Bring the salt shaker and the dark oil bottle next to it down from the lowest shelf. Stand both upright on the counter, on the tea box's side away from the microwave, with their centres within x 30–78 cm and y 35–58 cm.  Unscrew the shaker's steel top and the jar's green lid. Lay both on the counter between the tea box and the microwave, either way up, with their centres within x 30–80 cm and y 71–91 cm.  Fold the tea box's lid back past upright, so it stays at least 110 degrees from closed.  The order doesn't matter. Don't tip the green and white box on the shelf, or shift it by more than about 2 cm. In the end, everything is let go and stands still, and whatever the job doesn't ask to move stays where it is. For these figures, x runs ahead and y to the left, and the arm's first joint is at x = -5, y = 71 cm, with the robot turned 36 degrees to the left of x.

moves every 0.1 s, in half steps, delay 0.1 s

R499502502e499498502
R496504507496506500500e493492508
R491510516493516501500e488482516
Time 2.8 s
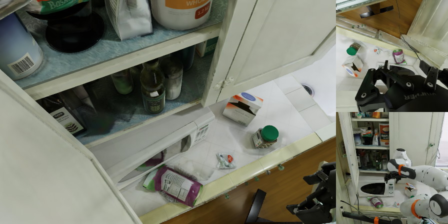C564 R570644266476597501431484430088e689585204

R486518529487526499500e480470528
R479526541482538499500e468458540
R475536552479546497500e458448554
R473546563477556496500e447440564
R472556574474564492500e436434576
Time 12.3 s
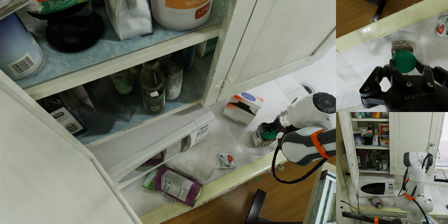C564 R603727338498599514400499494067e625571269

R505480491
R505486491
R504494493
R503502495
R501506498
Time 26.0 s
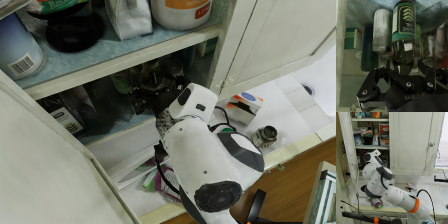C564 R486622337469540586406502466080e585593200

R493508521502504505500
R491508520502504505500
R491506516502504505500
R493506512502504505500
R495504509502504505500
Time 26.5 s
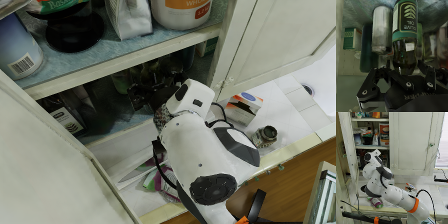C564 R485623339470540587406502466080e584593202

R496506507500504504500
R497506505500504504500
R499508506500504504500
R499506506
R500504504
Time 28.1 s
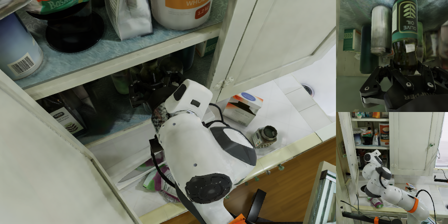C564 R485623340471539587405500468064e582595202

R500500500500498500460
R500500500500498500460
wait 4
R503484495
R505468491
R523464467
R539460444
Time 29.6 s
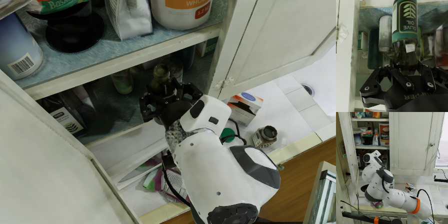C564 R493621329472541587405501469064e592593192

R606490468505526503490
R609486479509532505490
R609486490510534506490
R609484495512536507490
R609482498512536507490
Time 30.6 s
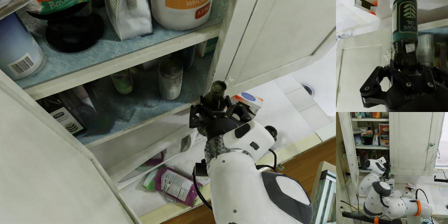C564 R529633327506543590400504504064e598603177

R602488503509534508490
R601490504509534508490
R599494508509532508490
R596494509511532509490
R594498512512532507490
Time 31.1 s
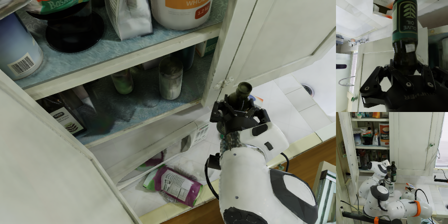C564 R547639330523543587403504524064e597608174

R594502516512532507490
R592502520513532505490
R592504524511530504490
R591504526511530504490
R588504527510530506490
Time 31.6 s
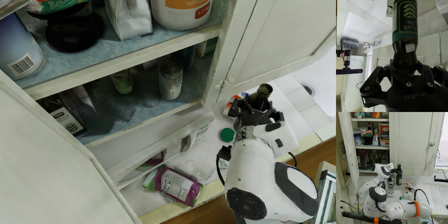C564 R564646333538542582409505540064e594612174

R588506527510530506490
R587508529510530506490
R585510528511530504490
R586512530513528505490
R586512530513528505490
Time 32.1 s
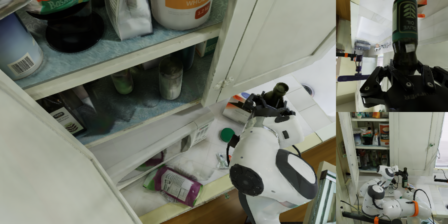C564 R579654338551542575416505554064e588614179

R586512530513528505490
R586512530513528505490
R585512532511526504490
R585512532511526504490
R585514532513524505490
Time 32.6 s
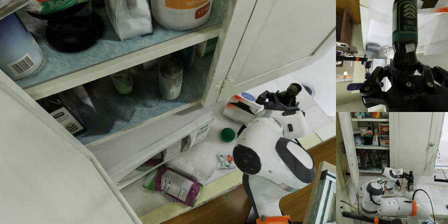C564 R595663343563541566426506567064e580616186

R586516535513524505490
R586516535513522505490
R587516533513522505490
R588516531513522505490
R588518531511520504490
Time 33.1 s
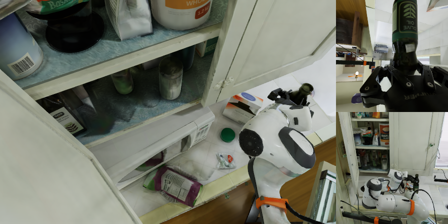C564 R610671348571541557436505576064e573617195

R589518530511520504490
R592520529511520504490
R592520529511520504490
R593522527511520504490
R594522528511520504490
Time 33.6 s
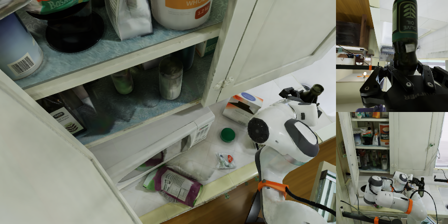C564 R624679351577540550444505582064e567619206

R593522527512518502490
R594522525512518502490
R594520525512518502490
R594518528512518502490
R596518529513518501490
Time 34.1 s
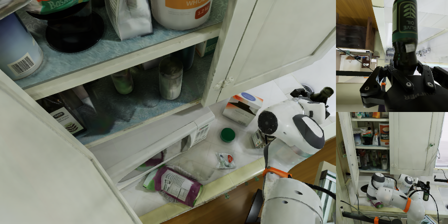C564 R641689355581541542452505588064e563622221

R597518532512518500490
R597518532513518498490
R595520531513518498490
R595524531513518498490
R589524530514516496490
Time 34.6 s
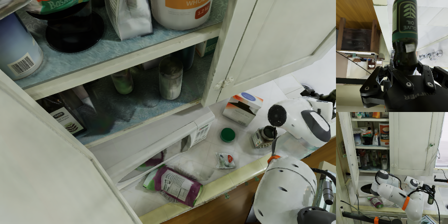C564 R656699357584542534460505592064e561625237

R571526524512514495490
R553524521512510495490
R539520517512508495490
R529512514512506495490
R530502512512506495490
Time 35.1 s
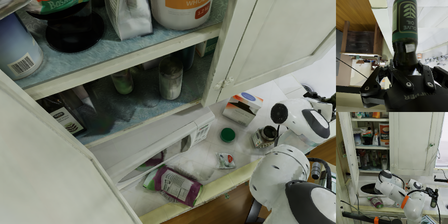C564 R664709360585543530465504594064e561630248

R530490512512506495490
R531486511512506495490
R531484511512504495490
R530490508512504495490
R528492507511506497490
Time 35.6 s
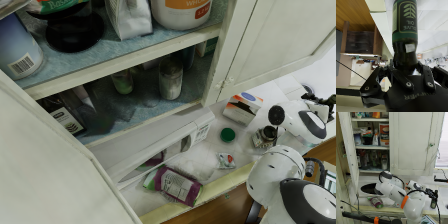C564 R664713360586542530465504594064e561633249

R528496504511506497490
R526502503511506497490
R526502503508506498490
R524502502508506498490
R524502502507506499490
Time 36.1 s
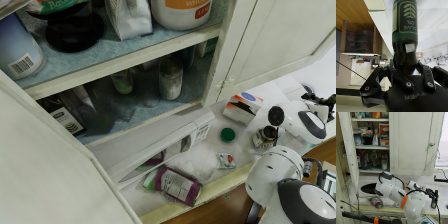C564 R665713361586541531465503594064e561635249

R522502501507506499490
R523502499507506499490
R523502499507506499490
R521502500507506499490
R518502501
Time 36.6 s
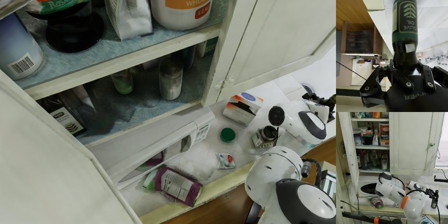C564 R666713361586540531466501594064e560636250

R511502501
R504502500
hold
R497502498
R495502497
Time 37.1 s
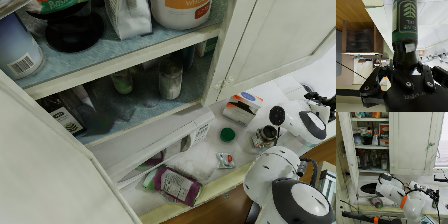C564 R668713361587538530467500595064e560639250

R495502497
R495502497
R495502497
R495502497
R495502497
R495502497
R495502497499500502524
R495502497499500502524
R495502497499500502524
R497496498499500502517
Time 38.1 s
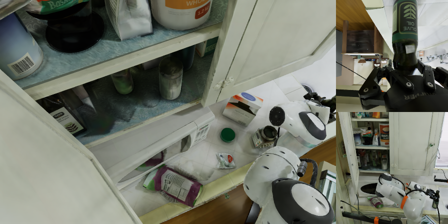C564 R668713361587539530467500595071e560640250

R500490500500500500508
R502488501
R504486500
R504488500
R505490498
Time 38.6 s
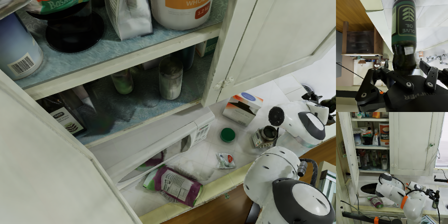C564 R667714361587539530467499594088e560639250

R504494498
R503498495
hold
R482490492
R462480486
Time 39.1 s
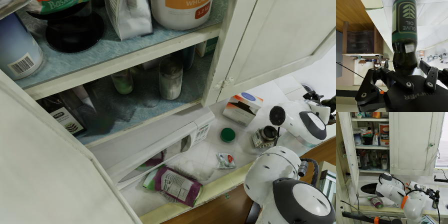C564 R668713361587539530468499595088e560638250

R437468478
R419458468
R410452460
R410450456497496498500
R414448456
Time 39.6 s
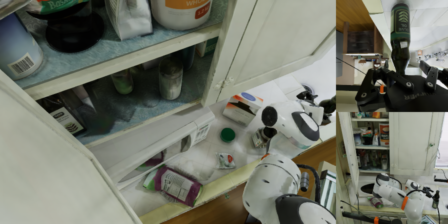C564 R656708358587539531467499594088e559635240

R421448457497496501500
R422448458497494501500
R421446460497494501500
R421448460497494501500
R417446460498492499500
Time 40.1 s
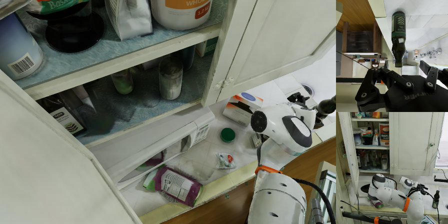C564 R641699352585540533464500593088e561627224

R416446462500492500500
R416446462500490500500
R415446463500490500500
R412448464499488502500
R411448466499488502500
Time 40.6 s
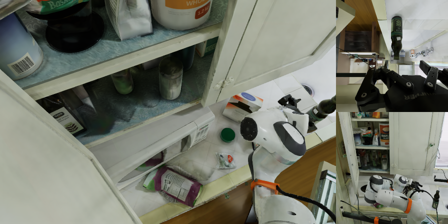C564 R627691345583542537459500591088e566621210

R410448465499486502500
R409448467499484502500
R407448466499484502500
R406448467499482502500
R403448468501482503500
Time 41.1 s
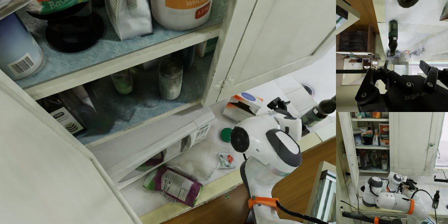C564 R612683339579544543451501587088e572616198

R400450469501480503500
R396450469501480503500
R393450469501478503500
R392448471501478503500
R390448470499476502500
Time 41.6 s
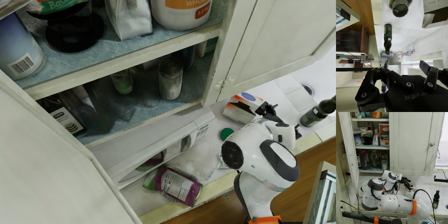C564 R597676333572546552441501581088e580612188

R389448469498476503500
R389448469498476503500
R387448468498474503500
R387448468498474503500
R388450466500474504500
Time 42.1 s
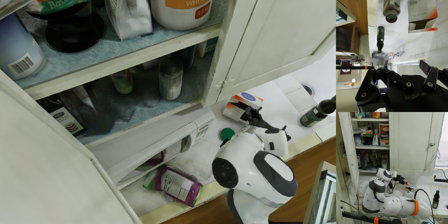C564 R581670329562549561430501571088e587608183

R387448468500474504500
R384446469498474503500
R385444472498474503500
R383442475498474503500
R384440478498474503500
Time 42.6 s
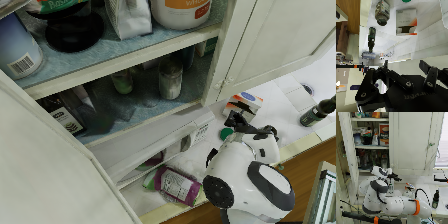C564 R565663325551552568420501560088e592604180

R382438481498472503500
R380436485497472505500
R380436489497472505500
R378434493497470505500
R377434497497470505500
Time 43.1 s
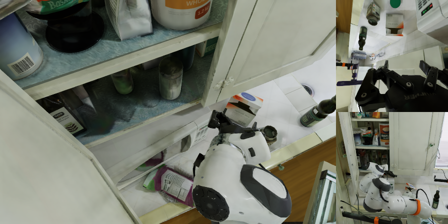C564 R551656324542555572413501549088e594600181

R378432504497470505500
R378432509498470503500
R378430516498470503500
R379428519496470502500
R380426522496472502500
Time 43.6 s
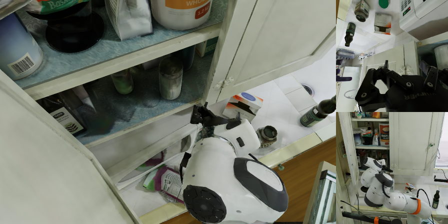C564 R534645326529558576406501535088e594594187

R380426522496472502500
R379428523498470503500
R377430522498470503500
R383438516498472503500
R387442512497474501500
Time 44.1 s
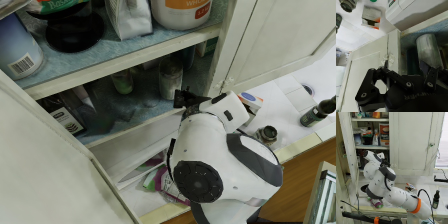C564 R521635334518561577402500522088e592588197

R409456499499480502500
R426470488500484500500
R440480480503488499500
R448488475504490498500
R451490472504490498500
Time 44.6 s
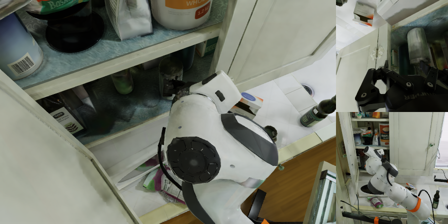C564 R514629338512563577401499516088e591585203

R453490473505492498500
R462490478504494500500
R476492486
R491494495
hold
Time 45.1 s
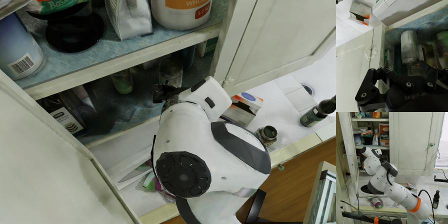C564 R508628334509562578401500511088e591585203

R506502501
R506502501
R506502501
R504502500
R503502499
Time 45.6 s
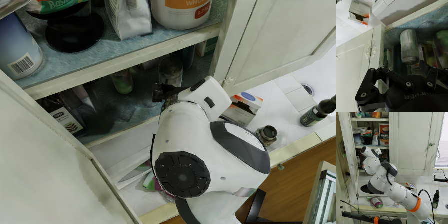C564 R508628335509562578401499512088e591585203

hold
hold
hold
hold
hold
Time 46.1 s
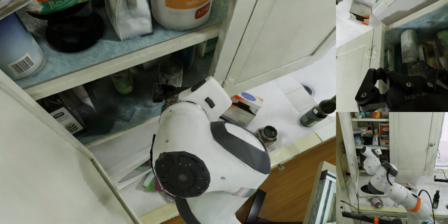C564 R508628335509562578401499512088e591585203

hold
R490504513
R477506528501498498500
R462508547
R450506559
R454500552
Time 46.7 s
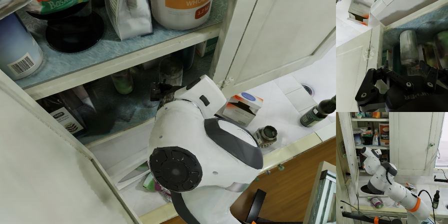C564 R506630337510562578401500512088e589586206

R461498549
R466496543
R469498538
R476498530
R482500527
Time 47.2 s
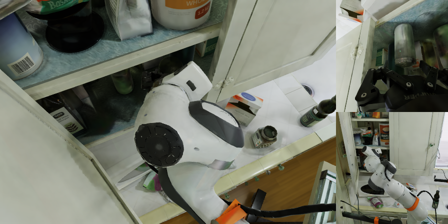C564 R501631346510562578401500513088e583588214

R486500524
R487502523
R489502524
R489502519501494498500
R489502519501494498500
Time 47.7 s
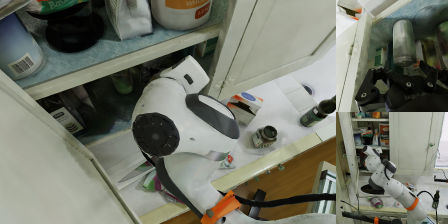C564 R500631349510562578401499514088e582589217

R488502521501494498500
R487502518501492498500
R487500515501492498500
R487500511501492498500
R489500507501492498500
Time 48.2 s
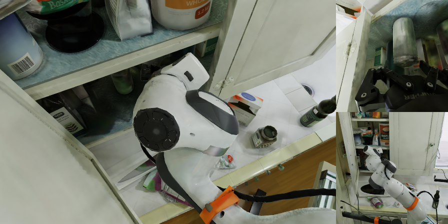C564 R500632351510561578401499514088e581589218

R487500507499494497500
R489500507499494497500
R490500506499494497500
R493500505
R495502502
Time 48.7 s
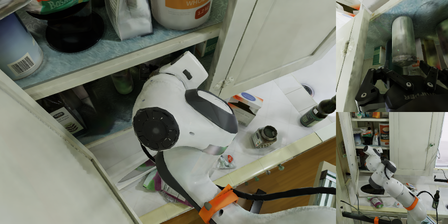C564 R499631352509561579401500512088e581589219

R497502498
R498502499
hold
hold
hold
